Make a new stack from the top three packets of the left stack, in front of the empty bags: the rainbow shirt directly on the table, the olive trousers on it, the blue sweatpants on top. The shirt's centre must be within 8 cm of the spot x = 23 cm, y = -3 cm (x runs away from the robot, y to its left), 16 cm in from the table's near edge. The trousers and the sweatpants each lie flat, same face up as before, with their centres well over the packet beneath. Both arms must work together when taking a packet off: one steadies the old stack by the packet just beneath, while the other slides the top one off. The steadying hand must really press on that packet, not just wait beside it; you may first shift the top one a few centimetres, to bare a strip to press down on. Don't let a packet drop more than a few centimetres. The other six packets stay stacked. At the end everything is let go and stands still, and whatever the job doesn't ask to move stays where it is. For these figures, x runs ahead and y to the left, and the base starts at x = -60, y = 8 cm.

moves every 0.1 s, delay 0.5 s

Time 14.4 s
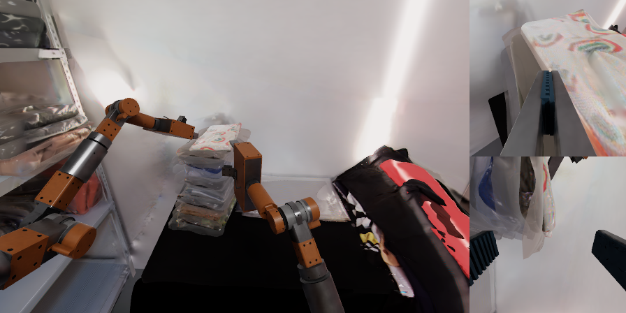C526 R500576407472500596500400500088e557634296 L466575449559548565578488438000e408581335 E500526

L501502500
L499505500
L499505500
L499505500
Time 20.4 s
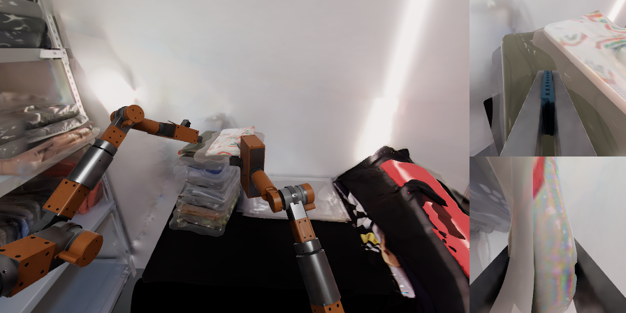C526 R506577423477501597500400501023e555628301 L469578448560546565577488437000e411585334 E500526

R511500492500503501490 L499503499
R506500495 L500503500
R506500496 L500502500
R508499495500502500490 L500503500
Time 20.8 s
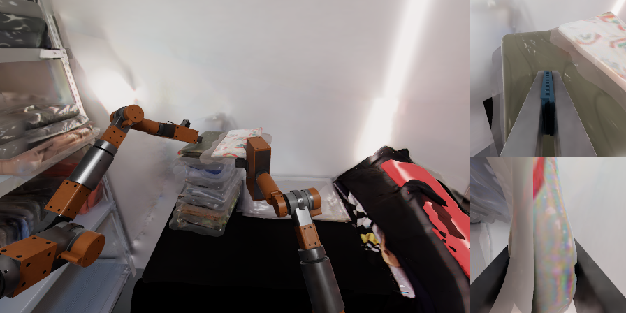C526 R512577420482501598499400501023e555631298 L469578448560546565577488437000e412585334 E500526

R507499495 L499503500
R507500496500502500490 L500502500
R507499495 L500502500
R506500495501501500490 L500503499
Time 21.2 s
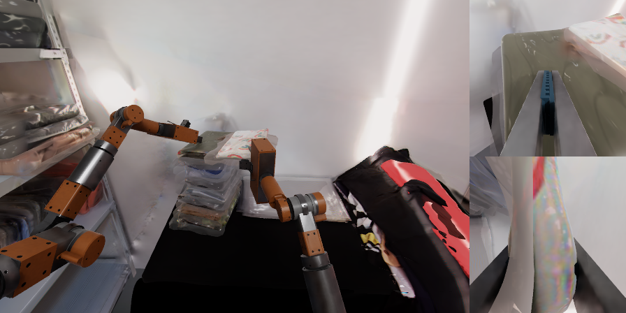C526 R515577417485501599500400501023e554632295 L469578448560546565577488437000e412585334 E500526

R504500497 L500503499
R504499497500501500490 L500502500
R504497497 L500502500
R504497497 L500502500
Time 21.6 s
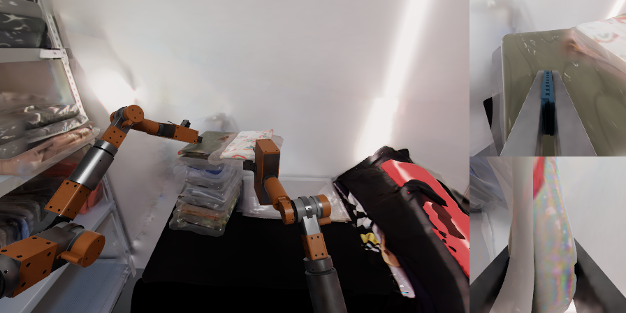C526 R519577415488501599500400501023e554633294 L469578448560546565577488437000e412585334 E500526

R503497498500501500490 L500503500
R503497498 L500503500
R503497498 L500502499
R503497498 L499502499
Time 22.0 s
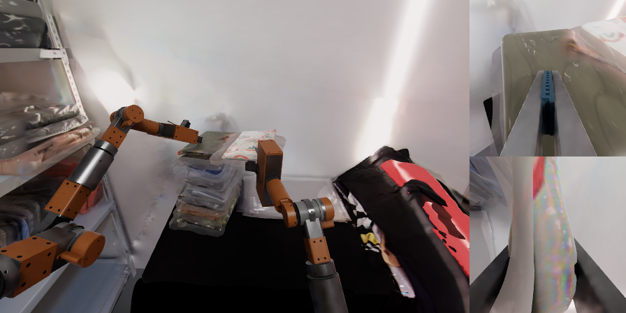C526 R520577413489501599500400501023e554634293 L469578448560546565577488437000e412585334 E500526

R503497498500501500490 L500502500
R502497498 L500503500
R502498499 L500503500
R502498499 L500502500
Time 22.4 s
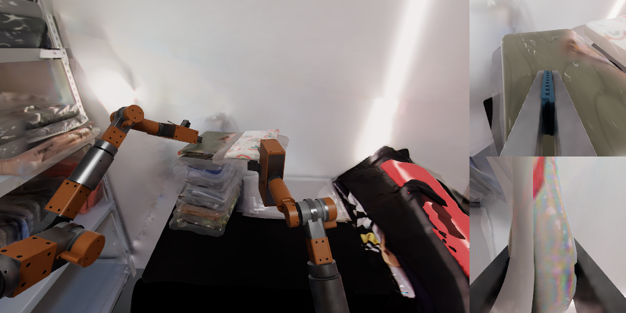C526 R522576413490501600500400501023e554634293 L469578448560546565577488437000e412585334 E500526

R502497499500501500490 L500502500
R503497498 L500502499
R503497498 L499503499
R503497498500501500490 L499503500
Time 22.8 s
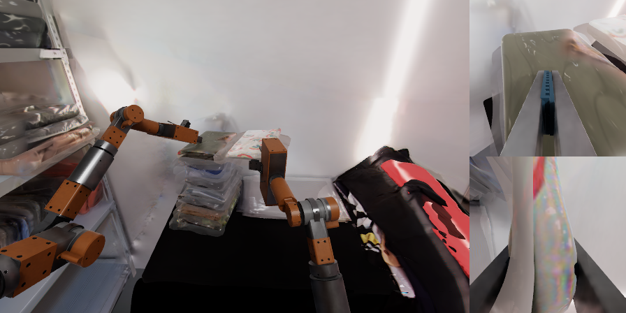C526 R523575412491501600500400501023e554634293 L469578448560546565577488437000e412585334 E500526

R501498499 L500502500
Re504500503 L500502500
Re505501503 L500502500
L500503500
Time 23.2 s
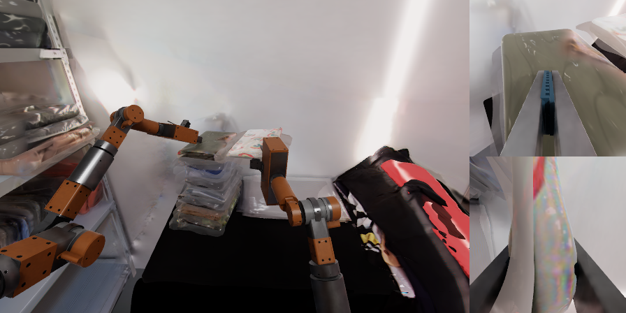C526 R524574411492501600500400501023e553634293 L469578448560546565577488437000e412585334 E500526

L500503499
L500502499
L500502500
L500503500
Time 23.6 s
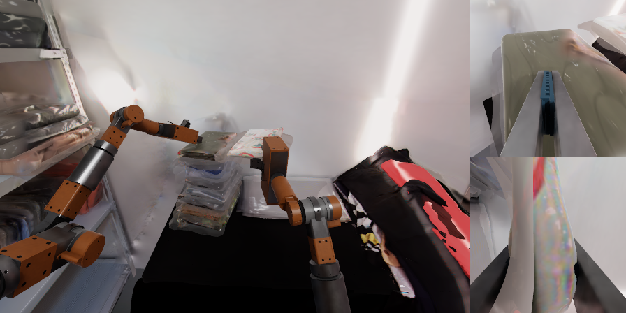C526 R524574411493501600499400501023e554634294 L469578448560546565577488437000e412585334 E500526

L500503500
L500502500
L500502500
L500502499
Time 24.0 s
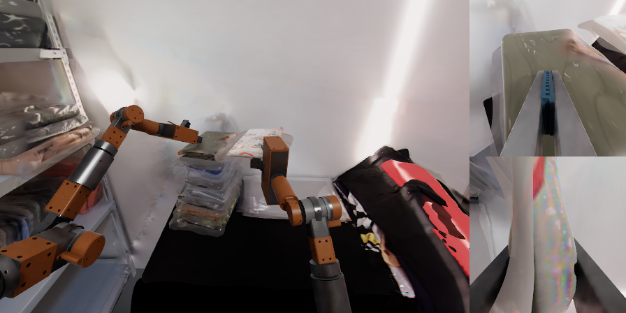C526 R524573411493501600499400501023e554634294 L469578448560546565577488437000e412585334 E500526

L500503499
L500503500
L499502500
L499502500
R502505499e503503497 L500502500
R507521499498498501490e510511492 L500502499
R514542497495496501490e520520485 L500502499
R521559492492495501490e529527477 L500503500
R526570485491494501490e536531469 L500503500
R529575478491494501490e542533461 L500502500
R530576471490493502490e545531455 L500502500
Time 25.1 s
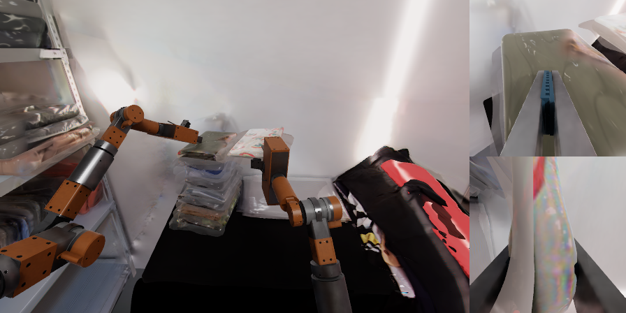C526 R525575411492501600500400501023e556635293 L469578448560546565577488437000e412585334 E500526

R528571464490492502490e545527451 L500502500
R527563460492493501490e544522450 L500502499
R523553459493493501490e541516452 L500502499
R518542462494494501490e535510458 L500503500
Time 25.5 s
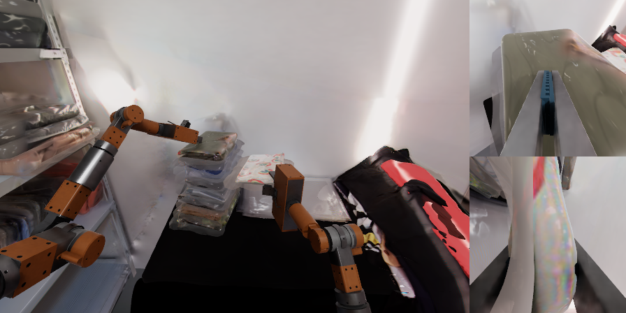C526 R534603404481513597502401514023e570647280 L469578448560546565577488437000e412585334 E500526

R514530470495496501490e526505468 L500503500
R508518482497497500490e515503481 L500502500
R504507493e506501493 L500502500
R501502499 L500502500
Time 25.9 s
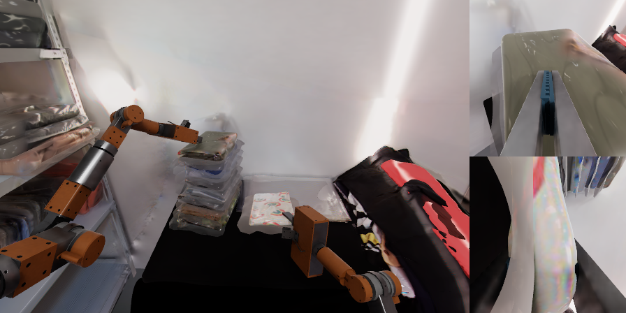C526 R544630388469525592503404527023e587657261 L469578448560546565577488437000e412585334 E500526

L500502500
L500502499
L499503499
L500503500
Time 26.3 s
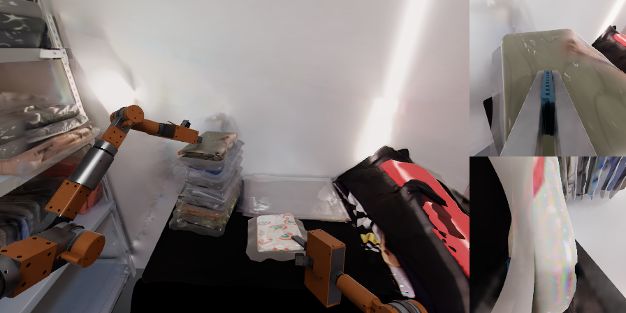C526 R548638380465528589502405531023e596659251 L469578448560546565577488437000e412585334 E500526

L500502500
hold
L500502500
L500502500
L500502500
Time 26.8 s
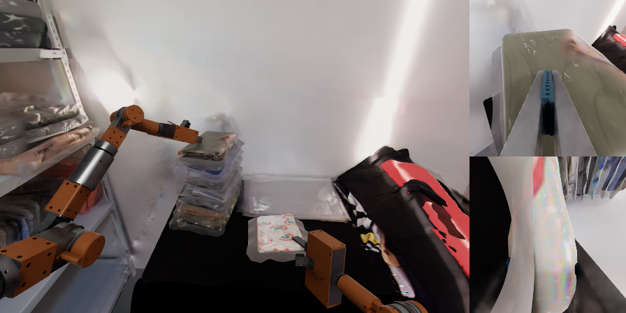C526 R548638380465528589502405531023e596659251 L469578448560546565577488437000e412585334 E500526

L500502500
L500502499
L499502499
R500504500 L499497500
R500509500 L500491500499501500500
R500512499 L496492501
R500512499 L492495503
R500512500 L489498504
R500512500 L487499505
R500507500499500500540 L487499505
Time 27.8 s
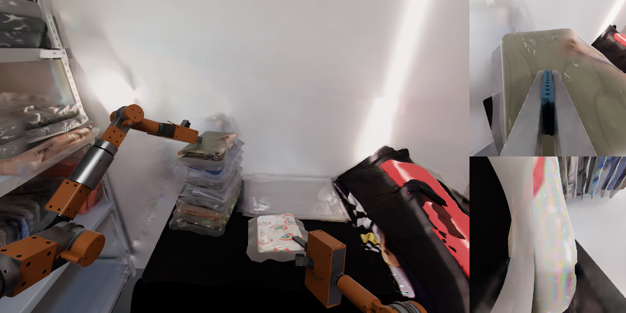C526 R548639380465528589502405531023e596659250 L469578448560547564577487437000e412585334 E500526

R500502500499500501540 L487499505
R500500500500501501540 L486500505
R500501500500500500540 L486499505
R500501499500500500532 L487500504
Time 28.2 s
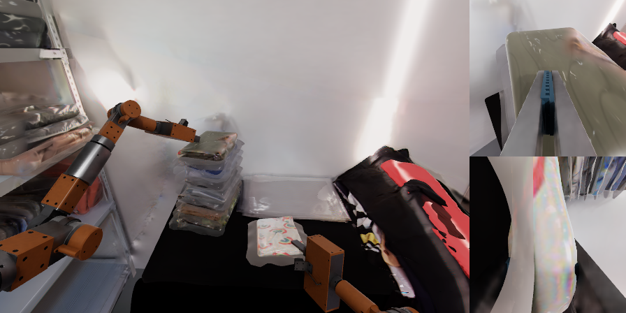C526 R548643380465527590502405530023e597659248 L466578449561548563576487437000e411582335 E500526

R499500499500500500520 L488501504
R502500494500500500507 L491504503
R505500489 L493506502
R505501487 L497510501
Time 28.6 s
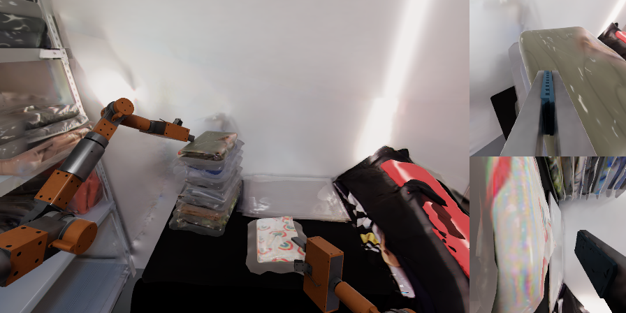C526 R548644380465528589503405531061e597659248 L461578451561548563576487437000e408579335 E500526

R505501487 L498513501
R505501487 L500515500
R505501487 L500514500
R504501487 L501513500
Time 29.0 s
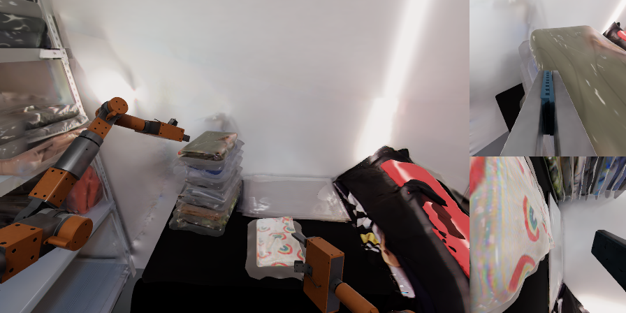C526 R548644379465528589502405530087e597659246 L456579452561548563576487437000e406578335 E500526

R504501487 L502511499
R505499488 L505508498
R505498488 L508505498
R503495491 L510502497
